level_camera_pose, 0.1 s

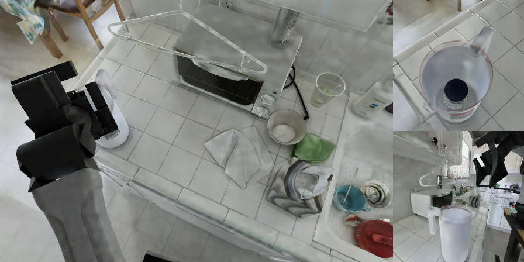R -239 500 230, -32 70 64, 90 0 44, 73. Camera 800, -1 91 41, 100 1 0
R440625308468570564590500544073

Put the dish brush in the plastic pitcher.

R440626308468570564590501544074
